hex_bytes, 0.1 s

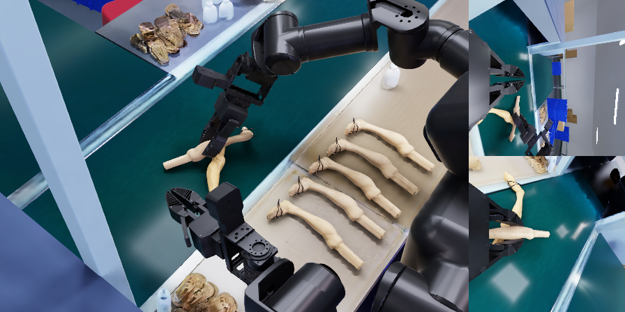R -76 983 843, -50 80 -34, -25 25 94, 33. L -118 806 571, -65 22 72, 75 3 67, 5. Camera 1025, -1 77 64, 100 1 0

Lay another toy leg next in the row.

86577973A7FE808802FFF800800800800800800F33
